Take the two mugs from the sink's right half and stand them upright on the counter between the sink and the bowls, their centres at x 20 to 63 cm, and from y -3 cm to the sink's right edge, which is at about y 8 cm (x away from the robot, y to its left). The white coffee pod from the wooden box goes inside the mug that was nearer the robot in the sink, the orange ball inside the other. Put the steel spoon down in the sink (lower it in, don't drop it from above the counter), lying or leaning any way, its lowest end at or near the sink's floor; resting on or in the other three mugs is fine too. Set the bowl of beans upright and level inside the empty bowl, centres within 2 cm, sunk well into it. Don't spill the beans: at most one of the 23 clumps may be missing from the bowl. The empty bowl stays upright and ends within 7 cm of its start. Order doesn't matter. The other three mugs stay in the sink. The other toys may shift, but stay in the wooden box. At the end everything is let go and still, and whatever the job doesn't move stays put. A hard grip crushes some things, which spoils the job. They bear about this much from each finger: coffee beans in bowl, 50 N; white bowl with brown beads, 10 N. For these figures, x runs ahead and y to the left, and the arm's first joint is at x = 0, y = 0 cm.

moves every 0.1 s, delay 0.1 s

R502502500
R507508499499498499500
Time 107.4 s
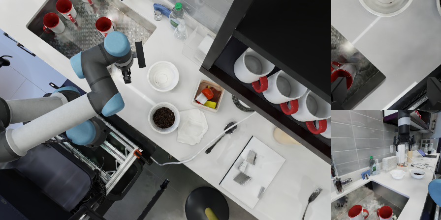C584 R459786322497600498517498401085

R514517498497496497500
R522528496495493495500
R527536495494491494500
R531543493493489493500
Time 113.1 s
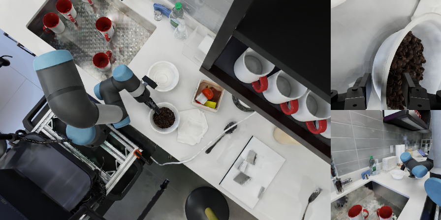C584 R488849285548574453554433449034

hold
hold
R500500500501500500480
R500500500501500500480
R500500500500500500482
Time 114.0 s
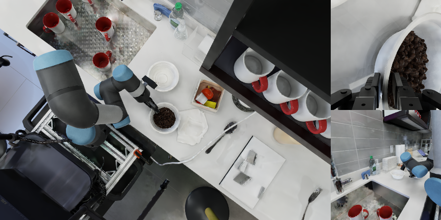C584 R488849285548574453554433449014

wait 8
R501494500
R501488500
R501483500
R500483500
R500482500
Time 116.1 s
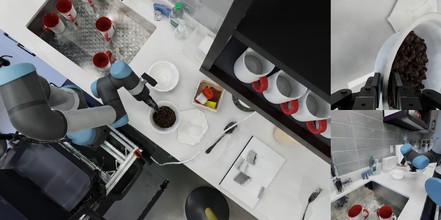C584 R488834285548574453554433449014

R501488501
R501494500
hold
hold
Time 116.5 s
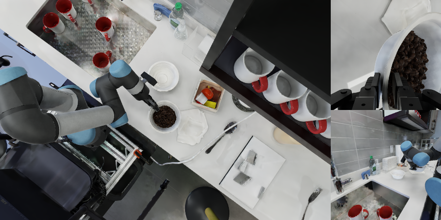C584 R488831285548574453554433449014

hold
R502500507
R507500525502499501500
R512501550504499502500
R513501574506499504500
R506502589505500504500
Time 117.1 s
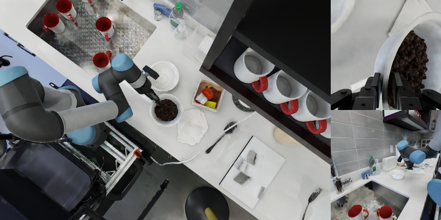C584 R491831300547577457556436447014

R497501595504500504500
R487502590502501504500
R483501574501501503500
R485502549
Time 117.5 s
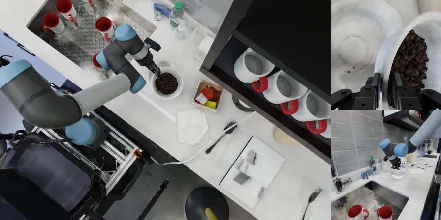C584 R489831332543581459558441444014

R492502522
R498502506
hold
hold
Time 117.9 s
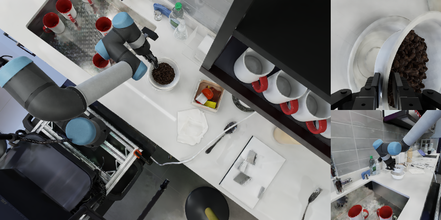C584 R487831337542581459558441444014

R499502500
R499502500
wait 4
R500510499
R501526498
R501533497
R501522498
R500507499
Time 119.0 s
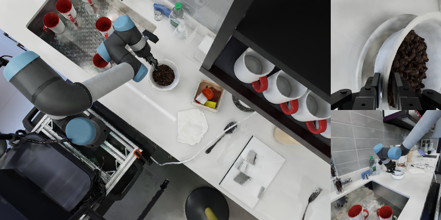C584 R487840337542581459558441444014

hold
hold
hold
R498495502500499500509
R495490505500500500509
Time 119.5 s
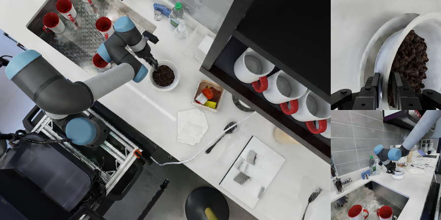C584 R487840337542581459558441444015

R493486507500500500508
R493485508
R494485507
R494484508
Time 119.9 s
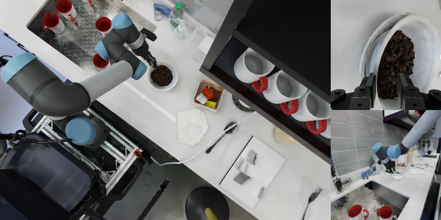C584 R484836339542581459559441444023

R494484508
R496488506
R498494503
R500497501
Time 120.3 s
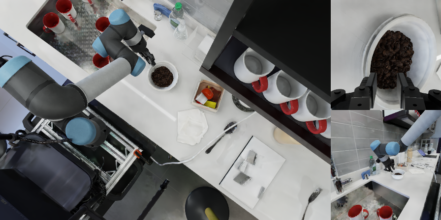C584 R483832340542581459559441444023

R500498501
R500498501
R500498501
R500498501
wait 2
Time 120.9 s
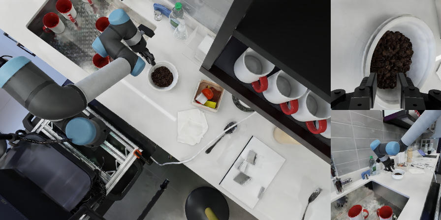C584 R483832341542581459558441444023

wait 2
R491506506502500501500
R467522522508500504500
R432544540515500508500
R397561551520501513500
R372567549521503517500
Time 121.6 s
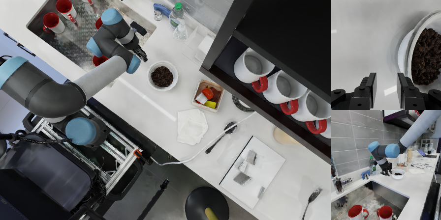C584 R463843353535589472562456436023

R411544529514503512500
R408540519511503514500
R405536510510503515500
R385541508510503519500
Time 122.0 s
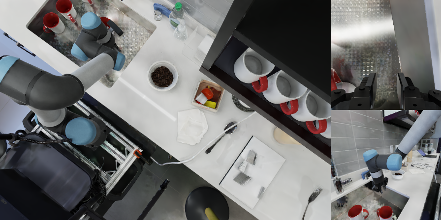C584 R426860363517598489566480427023

R423525500506502513500
R465513498501501506500
R491505497
R500503498
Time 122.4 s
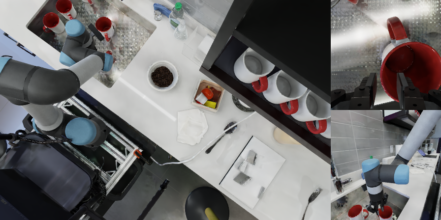C584 R406865364506600494566491425023

R500503498
R500502498
R500502498
R500502499
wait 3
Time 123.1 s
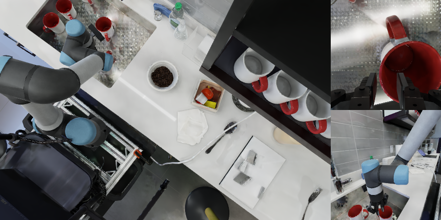C584 R406866363506600493566491425023

hold
R500511501
R499531503
R498540503
R498527501
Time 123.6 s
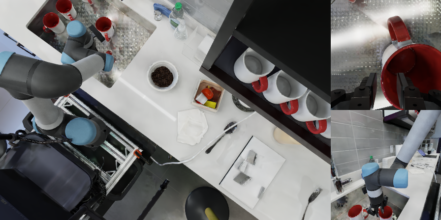C584 R406872364506600493566491425023

R499509500
hold
hold
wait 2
R500500500500500500477
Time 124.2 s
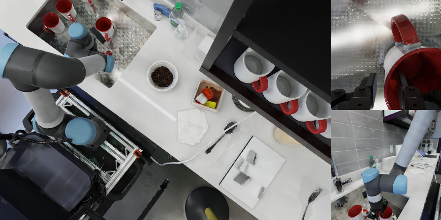C584 R406877364506600493566491425023

R500500500500500500477
R500500500500500500479
R500500500500500500493
R500500500500500500493
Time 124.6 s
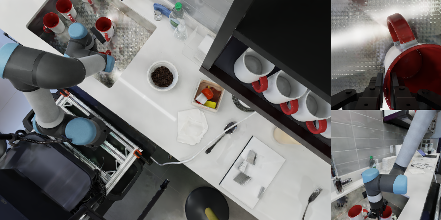C584 R406876364506600493566491425007

R500500500500500500493
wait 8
R504494501
R515478505
R530456508
R543435508
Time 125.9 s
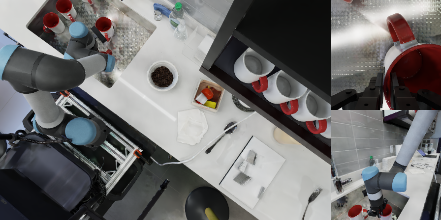C584 R410870365505600492565491425007

R549421502
R549415494
R543419487
R534432484
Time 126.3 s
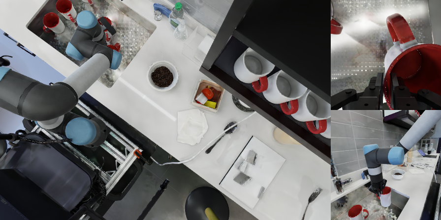C584 R427843363505600492565491425007

R522454487
R511477494
R504492499
R501497501
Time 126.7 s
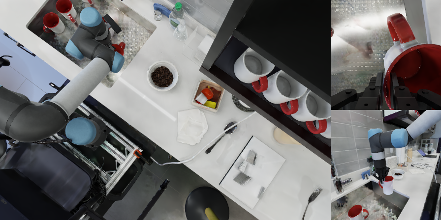C584 R432832360505600493565491425007

R501497501
R501498501
hold
hold
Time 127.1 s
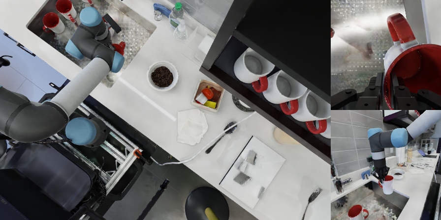C584 R432831360506600493566491425007

R514499487
R541497457
R560498429
R552499431
R525501461
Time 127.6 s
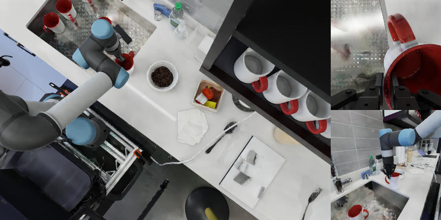C584 R448830341506600493565491425007

R506501489
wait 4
R500504499
R500509499
R500511499
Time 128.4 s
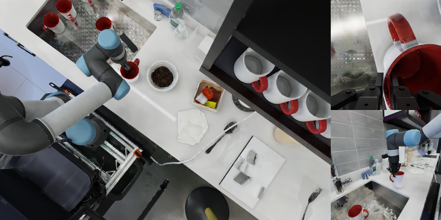C584 R450831338506600493566491425007

R500508500
R500504500
hold
hold
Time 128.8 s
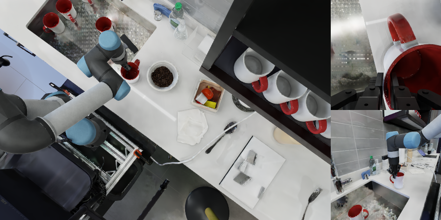C584 R450833338506600493566491425007

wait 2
R499494500500500500524
R499488500500500500524
R500483500500500500524
R500483500500500500512
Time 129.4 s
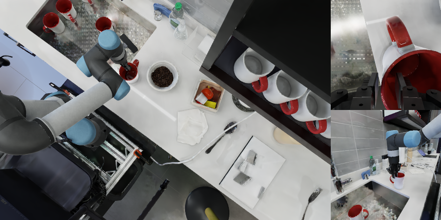C584 R450831338506600493566491425026

R500482500
R500482500
R501481500
R501486500
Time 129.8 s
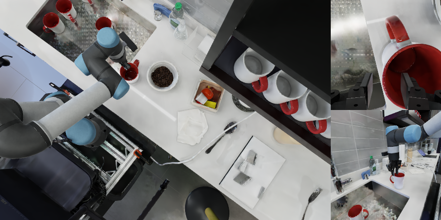C584 R450825338506600493566491425032

R500491500
R500497500
R500498500
R501498501
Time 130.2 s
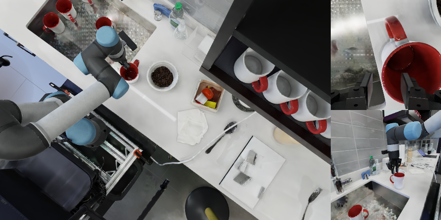C584 R450823338506600493566491425032

R501498501
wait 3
R500501505
R500506520501497501500
R499515542503494502500
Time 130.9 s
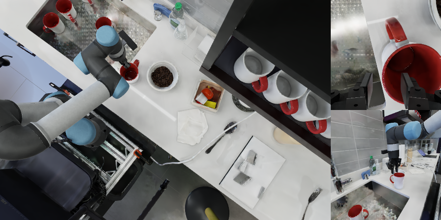C584 R450823340506600493566491426032

R496526564504491503500
R489537580504489504500
R479549590504487505500
R468560592504487506500
